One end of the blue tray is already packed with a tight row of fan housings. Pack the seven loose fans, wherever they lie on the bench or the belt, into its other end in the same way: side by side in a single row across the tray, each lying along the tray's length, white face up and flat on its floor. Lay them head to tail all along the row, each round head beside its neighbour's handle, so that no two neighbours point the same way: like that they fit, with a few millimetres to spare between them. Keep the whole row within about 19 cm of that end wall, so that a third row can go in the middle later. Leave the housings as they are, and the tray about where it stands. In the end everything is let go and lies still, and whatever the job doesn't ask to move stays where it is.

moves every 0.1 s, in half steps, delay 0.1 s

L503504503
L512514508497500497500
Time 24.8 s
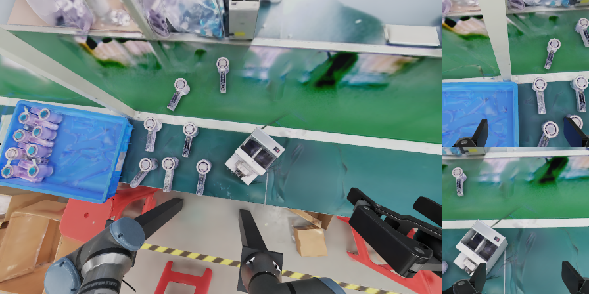C581 R553565241506588547599500486088 L379566267509588547598500481088

L528532517494500497500
L548556528488502495500
L570580536484502494500
L597604542481502494500
L625626544478502494500
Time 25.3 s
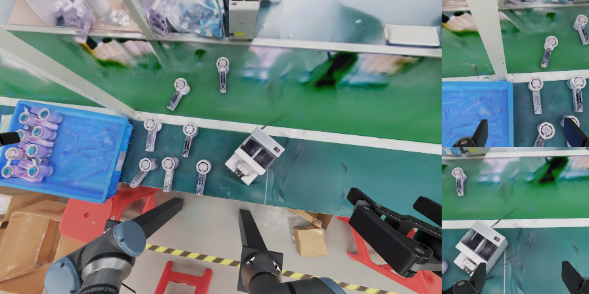C581 R553565241506588547599500486088 L384571270511589544598497481088

L652646538477502495500
L681662527476502497500
L704676508476500500500
L663638500482500499500
L676646479483500504500
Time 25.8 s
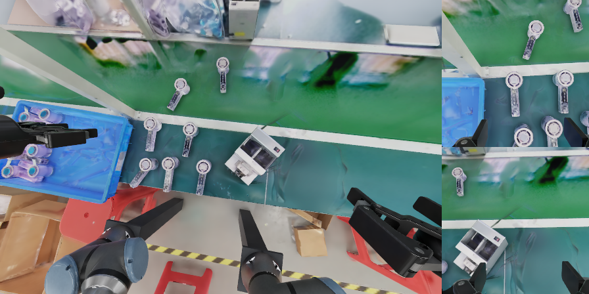C581 R553565241506588547599500486088 L407593276514593533598492481088

L685652458485500505500
L704666431485500508500
L663634437489500506500
L665638417492500509500
L660638399495500509500
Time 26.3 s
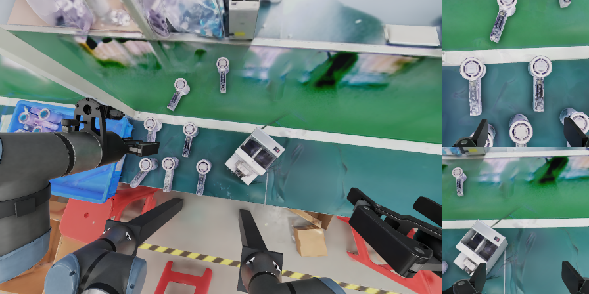C581 R553565241506588547599500486088 L434615270511596525598493481088

L660642381496500510500
L652642366499500510500
L637632362500500508500
L611614369502500507500
L587592387502500507500
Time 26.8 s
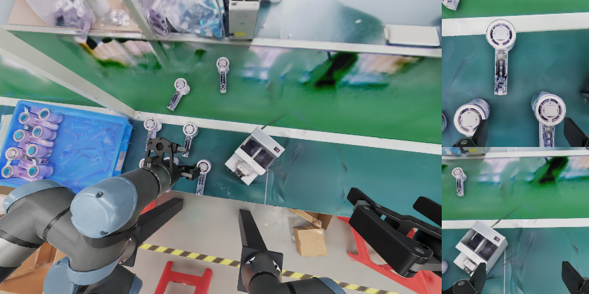C581 R553565241506588547599500486088 L457635253507597524598498481088

L560566414
L537542442
L520526467
L511514483
L505508491
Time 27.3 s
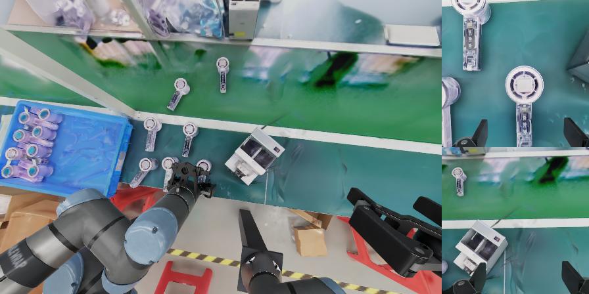C581 R553565241506588547599500486088 L466645241504597524598500481088

L503504494
L500502497
hold
hold
L500510500500500500463
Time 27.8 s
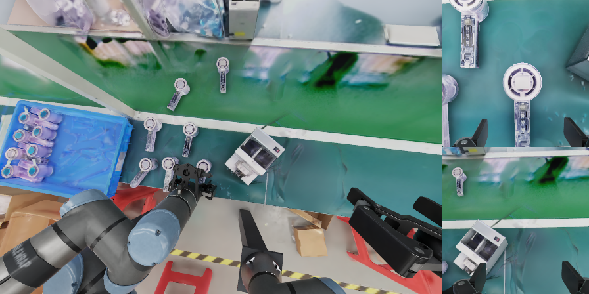C581 R553565241506588547599500486088 L467646240504597524598500481088

L500520500500500500463
L499530501500500500463
L499536501
L499536501500500500474
L499534501500500500489
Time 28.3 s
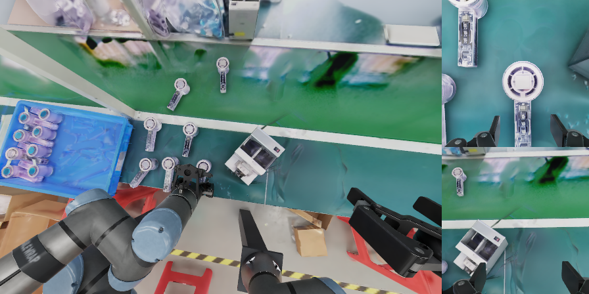C581 R553565241506588547599500486088 L467649240504597524598500481056

L499528501
L499524501
L499520501
L499518501
L499518501
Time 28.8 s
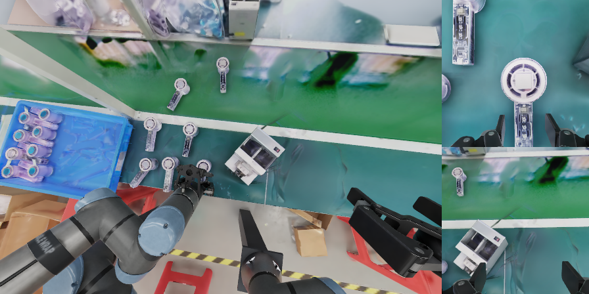C581 R553565241506588547599500486088 L467653240504597524598500481051

L499518501
L499518501
L499518501
L500516503
L500516503
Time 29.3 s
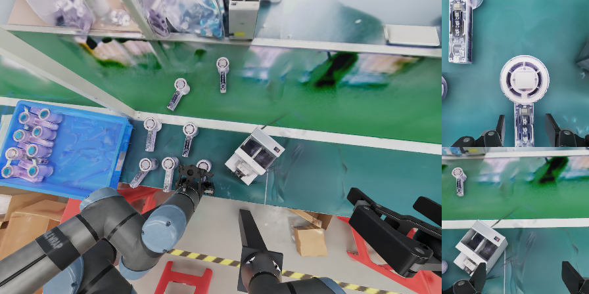C581 R553565241506588547599500486088 L466656240504597524598500481051

L500516503
L499516501
L499518501
L499518501
L499520501
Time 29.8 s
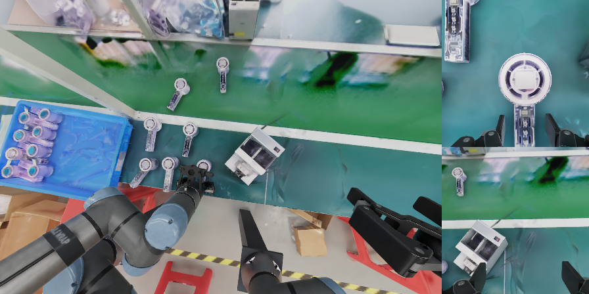C581 R553565241506588547599500486088 L467659240504597524598500481051

L499522501
L500516503500500500460
L500510503500500500460
L500504503500500500460
L499500501
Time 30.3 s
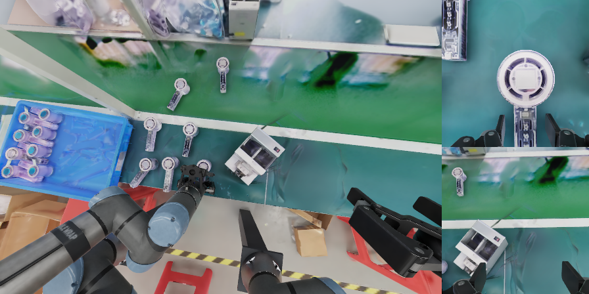C581 R553565241506588547599500486088 L467661240504597524598500481045

L499496501500500500461
L499494501500500500475
L499456501500500500474
L499416501501500499474
L489394509
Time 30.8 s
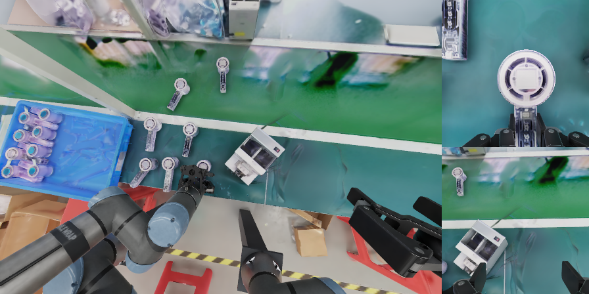C581 R553565241506588547599500486088 L466660240504597524598501481026

L478382515
L467382519
L460382523
L467410519
L477438514
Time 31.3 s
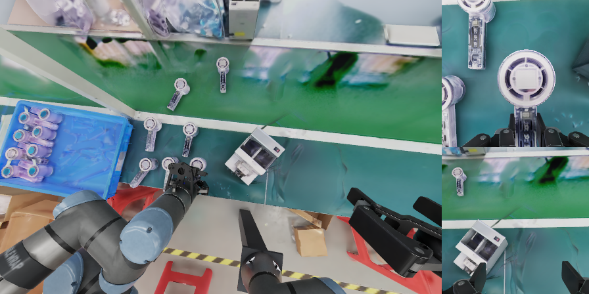C581 R553565241506588547599500486088 L463644241504597524598500481026

L486462509
L495480506
L499488504
L499492504
L500494503
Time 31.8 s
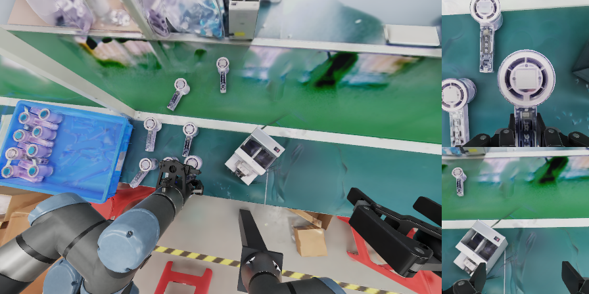C581 R553565241506588547599500486088 L461638242504597524598500481026

hold
hold
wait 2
L495502509500496500490
L476502532499484499490
L449504567500466497490
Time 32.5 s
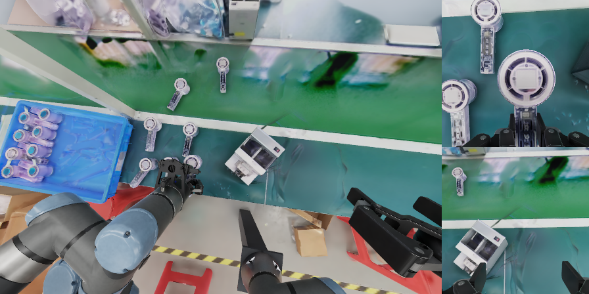C581 R553565241506588547599500486088 L461637243505597525598500482026

L412504609501446493490
L368506645502424491490
L324506672505404488490
L351504640504422490490
L316504646505410488490
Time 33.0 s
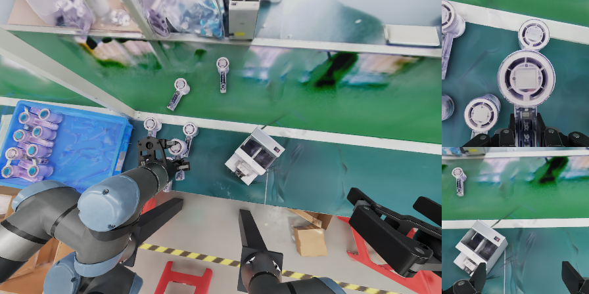C581 R553565241506588547599500486088 L446638260500596526599496512026

L280504646506400487490
L320504614507418490490
L282504615508406488490
L250506605509398490490
L294504580508418491490
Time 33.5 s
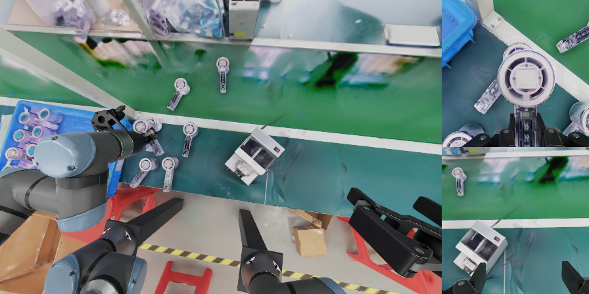C581 R553565241506588547599500486088 L414638282492596528580489559026

L265506570508410491490
L252506555509408490490
L301504537507428493490
L293504525508426494490
L302504512508430494490
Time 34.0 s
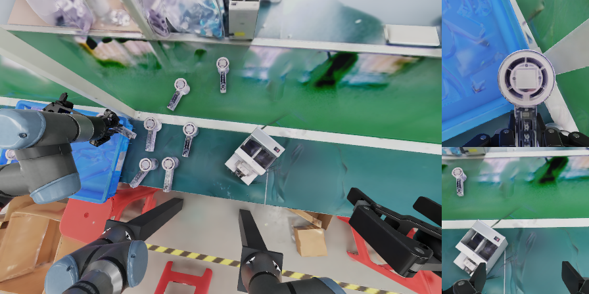C581 R553565241506588547599500486088 L383638291485595527549483585026

L318504504508434494490
L350504498507446495490
L398504496506462497490
L440502497504478498490
L469502499501488499490
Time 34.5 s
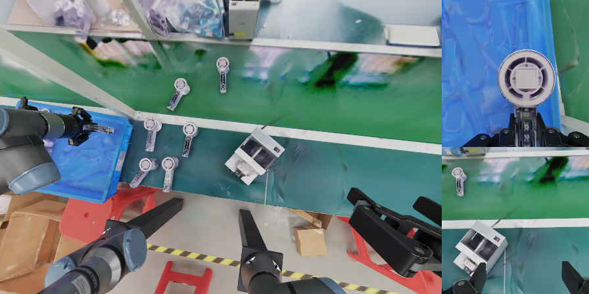C581 R553565241506588547599500486088 L358639292479594525521479595026

L486502498
L493504499
hold
hold
hold
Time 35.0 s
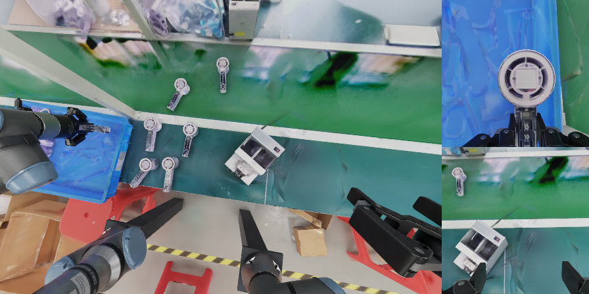C581 R553565241506588547599500486088 L355639292479594525517478596026

hold
L504510504
L505522510
L506532514
L506538517
L508542515
L508546512
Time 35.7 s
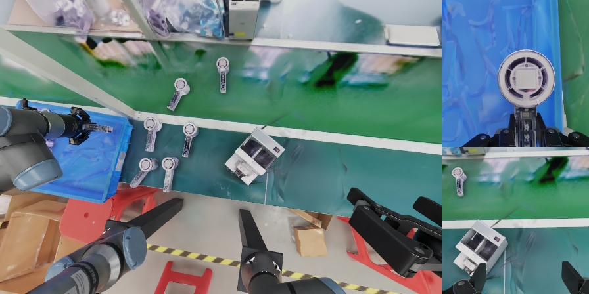C581 R553565241506588547599500486088 L356642293479595525517478596026

L505548510
L505548507
L505550507
L503550506
L504538504
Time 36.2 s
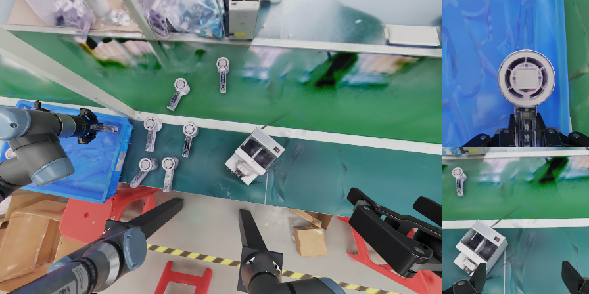C581 R553565241506588547599500486088 L356649295479595525517478596026

L504538504
L503540506
L503542506
L503536503
L503530503
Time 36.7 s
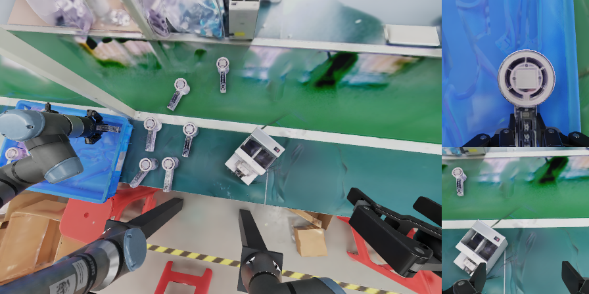C581 R553565241506588547599500486088 L356655296479595525517478596026

L503520500500500500514
L503512500500500500510
L503506500500500500510
L501502499500502500510
L505500507500502500509
